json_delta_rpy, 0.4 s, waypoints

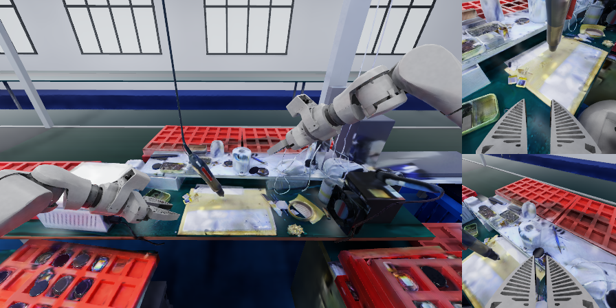R 612 -127 216, 56 41 -72, 59 -81 0, 19. L 496 227 42, 45 -55 -71, -77 -64 1, 48. Base. Camera 43 23 539, 86 0 -51, 0 -100 0

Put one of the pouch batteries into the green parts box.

{"right": {"position": {"x": -25.3, "y": -11.2, "z": -6.0}, "rotation": {"roll": 0.3, "pitch": -0.4, "yaw": -1.3}, "grip": 0.17}, "left": {"position": {"x": 55.4, "y": 9.3, "z": -3.8}, "rotation": {"roll": 5.1, "pitch": 2.4, "yaw": -8.4}, "grip": 0.23}, "base": {"forward": 0.0, "left": 0.0, "turn_left": -0.3}}
